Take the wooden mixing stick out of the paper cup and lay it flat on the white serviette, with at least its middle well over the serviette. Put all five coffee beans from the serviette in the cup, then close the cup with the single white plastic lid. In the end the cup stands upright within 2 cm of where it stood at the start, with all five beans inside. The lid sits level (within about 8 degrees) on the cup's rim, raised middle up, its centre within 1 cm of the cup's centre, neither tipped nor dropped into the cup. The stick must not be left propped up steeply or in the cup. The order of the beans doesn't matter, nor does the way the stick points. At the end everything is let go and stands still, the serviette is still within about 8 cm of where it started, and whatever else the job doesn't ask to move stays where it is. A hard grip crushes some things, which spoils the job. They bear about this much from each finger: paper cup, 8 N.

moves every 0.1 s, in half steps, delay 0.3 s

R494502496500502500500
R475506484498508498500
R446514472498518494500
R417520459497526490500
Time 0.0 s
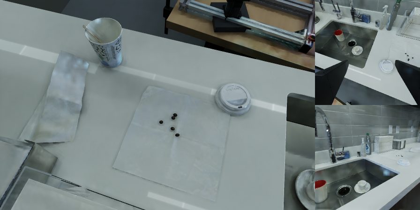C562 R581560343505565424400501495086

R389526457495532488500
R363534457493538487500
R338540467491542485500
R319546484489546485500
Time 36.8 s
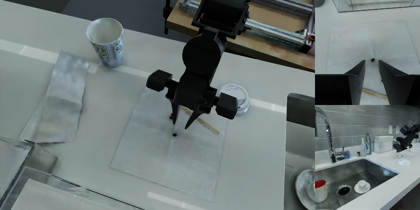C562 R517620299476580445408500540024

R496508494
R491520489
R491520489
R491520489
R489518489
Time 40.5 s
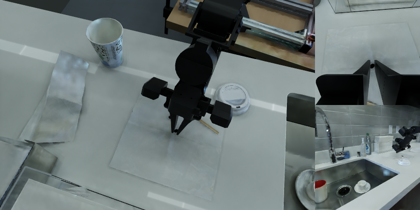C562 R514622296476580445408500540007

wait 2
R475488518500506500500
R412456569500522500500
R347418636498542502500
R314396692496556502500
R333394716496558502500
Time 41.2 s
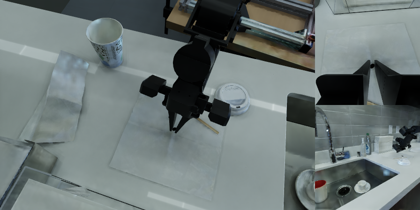C562 R510620299475580446409500543007

R378414699498550502500
R433444633500532502500
R478478554500512500500
R497498508
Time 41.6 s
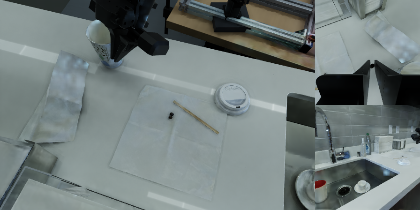C562 R477600336455579457431500572007

R502502496
hold
hold
hold
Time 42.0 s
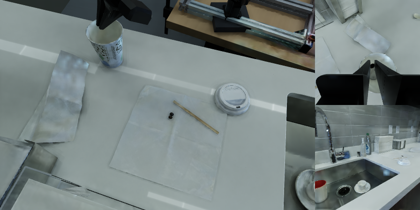C562 R471595348451578462439499579007

R498514500502500498500
R494524504502500496500
R494526504502500494500
R492526503504500494500
R492524501504500496500
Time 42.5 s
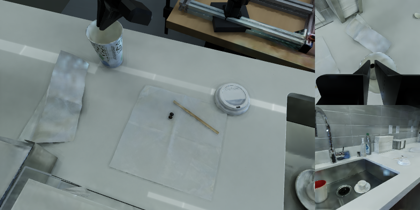C562 R471596348451579462438500579007

R494522502504500496500
R494524504504500496500
R492526503504500496500
R494524504502500494500
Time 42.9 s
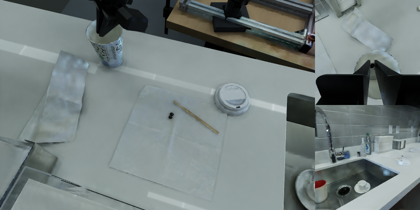C562 R470601348454581464439500579007

R492524501502500494500
R490526503504500496500
R494522504504500496500
R498514502502500498514
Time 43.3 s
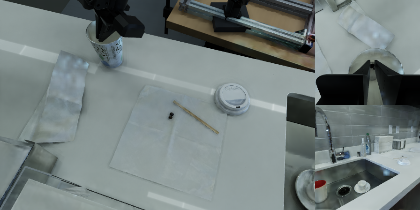C562 R468606349457584466439500579007

R498502500500500500512
R500500500500500500505
hold
hold
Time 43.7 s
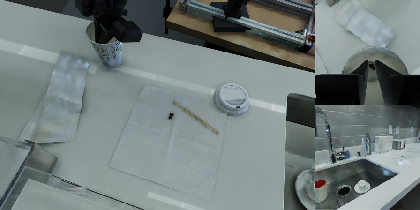C562 R467610349459585468439500579017

hold
hold
R502488500498500502500
R504478498496500504500
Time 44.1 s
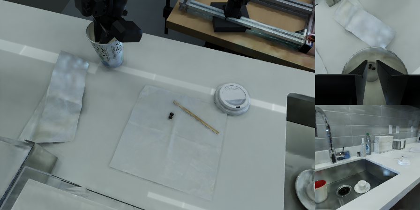C562 R467610349459585468439500579016

R506480498
R506478496498500504508
R506474496498500506508
R504478498
R506478498496500504500
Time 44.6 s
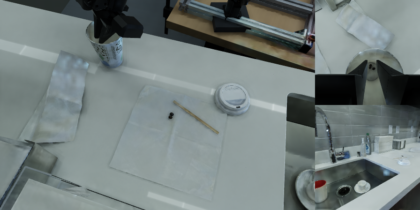C562 R468606349457584466439500579018

R506474496496500506500
R506480498
R506478498498500504500
R506474496496500504500
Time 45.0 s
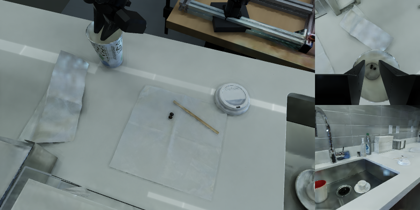C562 R469602349454582464438500579025

R506478496
R506478498498500504500
R506478498498500506500
R504478498496500506500
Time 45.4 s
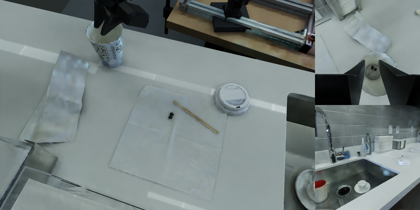C562 R470597348452579462438500579025

R502490498
hold
hold
hold
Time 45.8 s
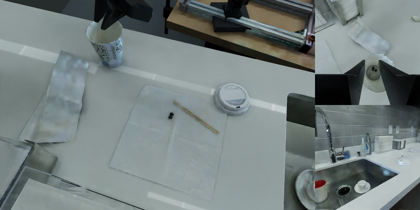C562 R471593348450577461438500579025

hold
R509508487500500498500
R538528453503498492500
R573554413505498486500
R607576386507498485500
R636590378509498485500
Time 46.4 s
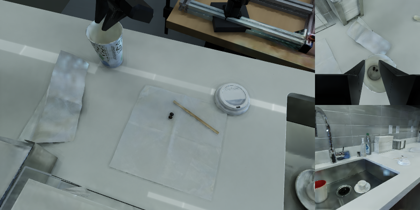C562 R473594346450577460438501579025

R647590387511496487500
R644580407511496491500
R622564433508498495500
R577542464506500496500
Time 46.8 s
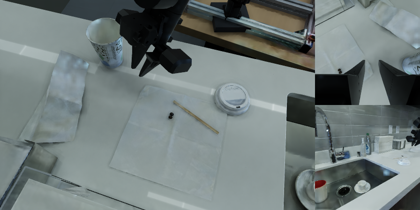C562 R496609323459584464437503577025

R529520486
R502504498
hold
hold
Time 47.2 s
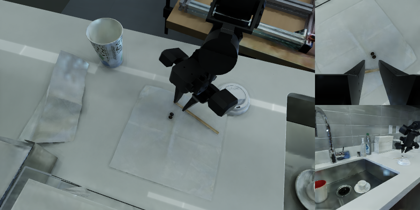C562 R517620311463587468436501576025

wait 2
R492508497500492500500
R487516493500484500500
R483522493502480500500
R485524493502480500500
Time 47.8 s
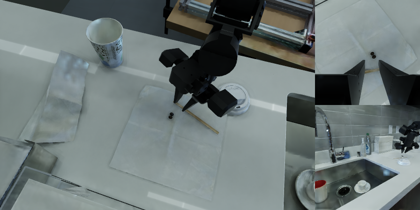C562 R517620311463587468435501576025

R485522493502480500500
R485520493502480498500
R488512495500488500500
R496512498
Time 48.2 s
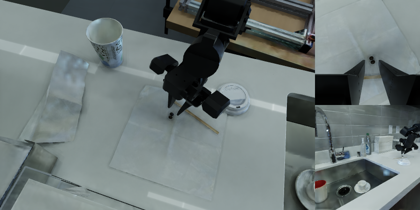C562 R514623310467587464427500568025

R502518500
R502512500
R500508500
R500508500
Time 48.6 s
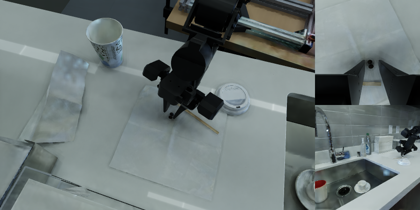C562 R512627309471588462421500562025

R500506500500500500495
R500504500500500500495
R500504500502500498495
R500506500502500498495
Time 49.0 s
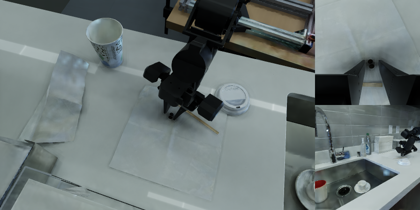C562 R512629309471587461421501561023

R500504500500500500495
R502504500500500500495
R500504500500500500495
R500502500500500498495
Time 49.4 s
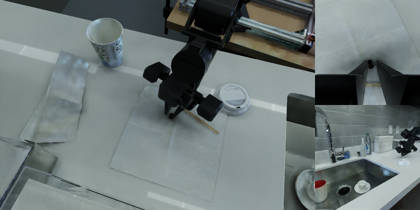C562 R512629309470588462421500562012

R500504502502500498495
R498500500500500500495
R500502500500500500495
R502492502500500500509
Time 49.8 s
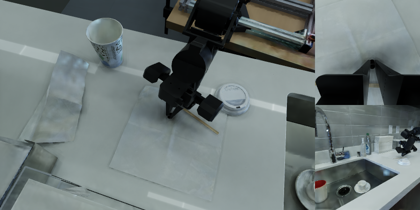C562 R512629309471587461421501561007

R500480502
R500472500
R500466498
R500462498
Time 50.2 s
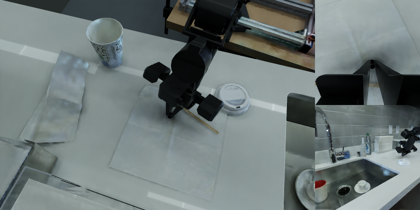C562 R512628309471588462421501561007

R500470498
R500482498
R498492500
R500494498
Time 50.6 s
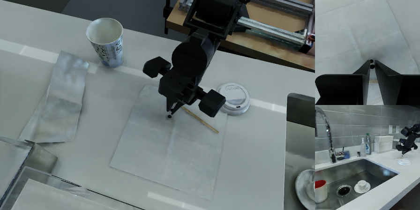C562 R512623310471588462421501561007

R500494498
R500494498
R498492498
R500494498
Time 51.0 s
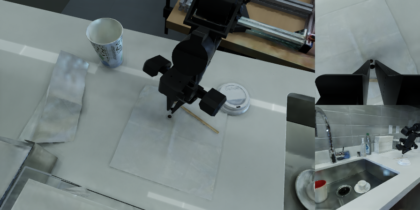C562 R512623310471588463421501562007

R498496500
hold
hold
hold
hold
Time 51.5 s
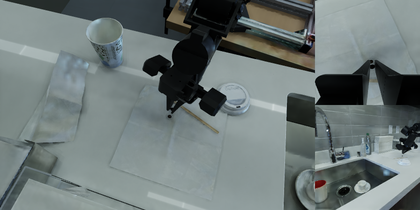C562 R512622309471588462421501562007

R477488512498502502500
R422454550494512504500
R358414601487522509500
R326386645485528515500
R337382666487528517500
R373398657489524515500
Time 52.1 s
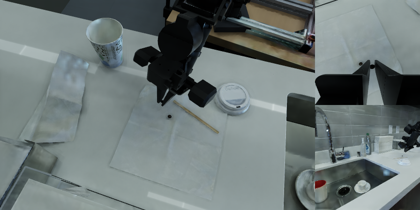C562 R502616316468586461425501566007

R425434608493514511500
R472474546498506506500
R498498506
hold
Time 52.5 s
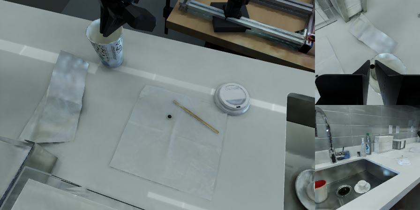C562 R472595346451578461438500579007

hold
hold
hold
hold
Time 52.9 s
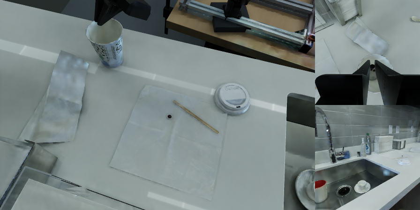C562 R471593349449577461438500579007

R498512500500500498500
R494526500502500494500
R496524502504498494500
R496520502504498496500
R496524502504500496500
R498522500
R496524500502500494500
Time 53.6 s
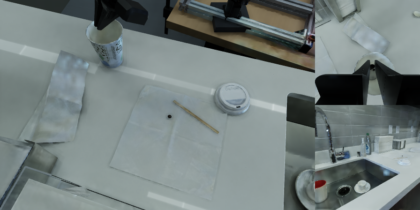C562 R470596349452579463439500579007

R496528502504500494500
R496520502
R496522502502500496500
R494526500502500494500
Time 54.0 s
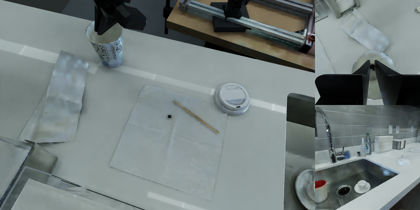C562 R469601349454581464439500579007

R498522500504500494500
R496522502504500496500
R496524502504500496500
R496522500
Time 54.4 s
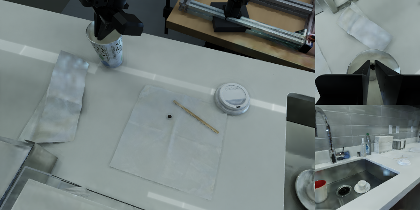C562 R468606350456583466439500579007

R498510502502500498514
R500502500500500500511
hold
hold
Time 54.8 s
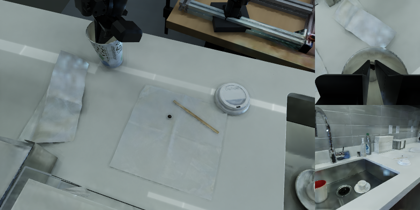C562 R467610350459585468439500579010

hold
hold
hold
hold
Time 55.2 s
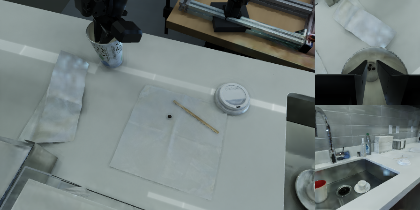C562 R467610350459585468439500579017

R502488498498500502500
R506474496496500504500
R504478498
R506478498498500504507
R506476496496500506507
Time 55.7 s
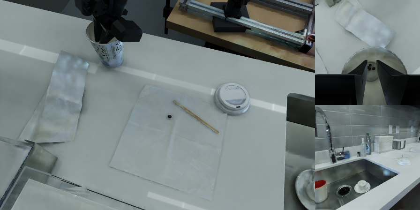C562 R468609350458585467439500579017

R506480498
R506478498498500504500
R506476496498500504500
R504478498
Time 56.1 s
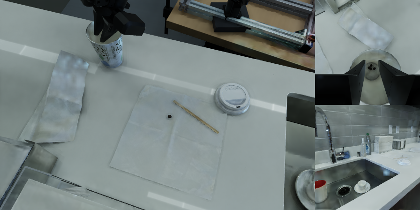C562 R469604349455582465439500579024

R504476496496500506500
R506476496496500506500
R506482498
R506478498498500504500
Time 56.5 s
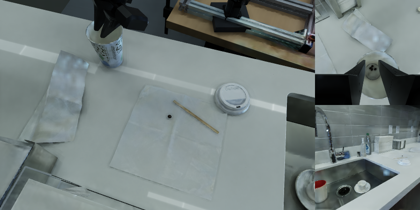C562 R470599348453581464439500579024

R506474498496500506500
R506478498
R502490500
hold
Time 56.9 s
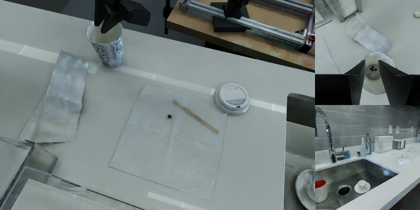C562 R471595348451578462439500579024

hold
hold
hold
R514514479502494498500
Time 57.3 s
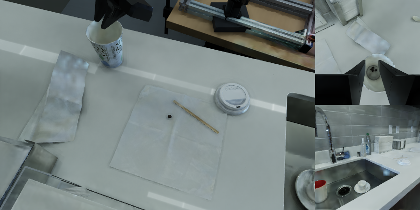C562 R472593348450577461439500579024

R552544428507480492500
R606580372511462489500
R651604343515452485500
R672610351517450485500
R662596384517456489500
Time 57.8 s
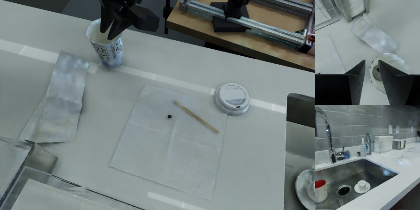C562 R478598339455579459432500573024

R610564432510470495500
R546526476504488498500
R506502496
hold
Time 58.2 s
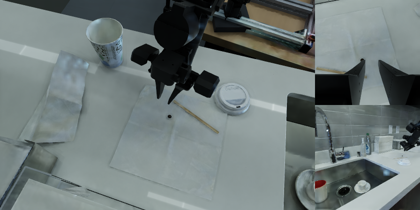C562 R510618312477587457412500548024

hold
hold
hold
R496508494
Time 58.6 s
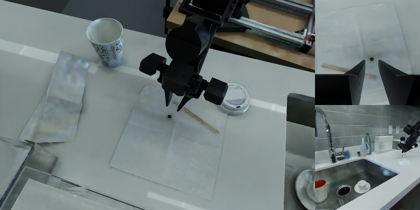C562 R513620311478588457411500546024

R491520489
R491522491
R492522493
R493520491
R493522491
R494520496
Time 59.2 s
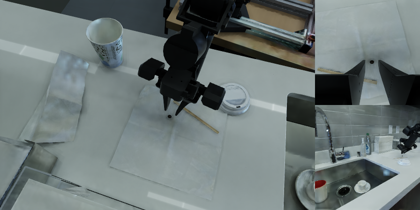C562 R512623309478588457411500546024

R498520498
R500516500
R500512500
R500512500
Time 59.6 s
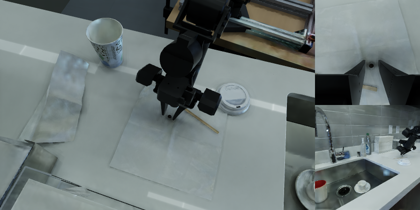C562 R511627308478588457411500546024

R500506500500498500495
R500504502502500500495
R500504500502500498495
R502504500500500498495
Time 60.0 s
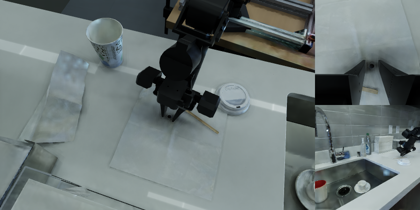C562 R511629308478587457411500546023

R502504500500500500495
R500504502500500500495
R500502500500500500495
R500504500502500498495
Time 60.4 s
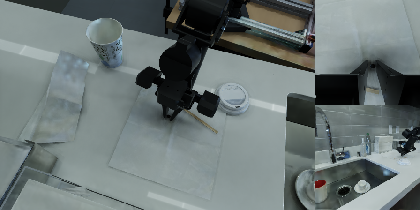C562 R511628308478587457411500545011

R500504500502500500495
R500502500500500500495
R500502500500500500495
R500492502500500500509
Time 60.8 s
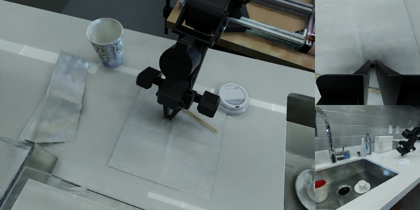C562 R511629307478588457411500545006

R500480500
R500472500
R500466500
R500464500
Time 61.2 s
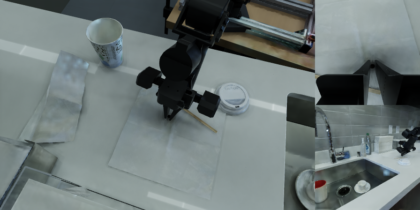C562 R511628308479588457411500545006

R500474500
R500486498
R500494498
R500494498
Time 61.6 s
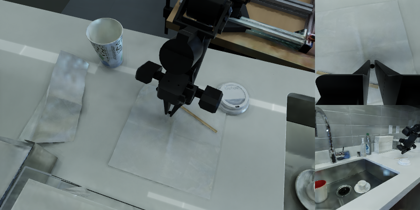C562 R511623308479588458411500545007

R500494500
R500496500
hold
R500496498
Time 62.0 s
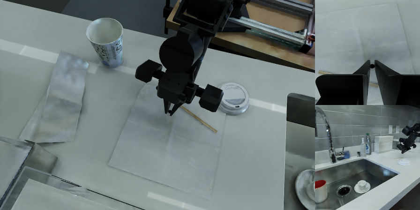C562 R511622308479588458411500545007

R500496500
hold
hold
hold
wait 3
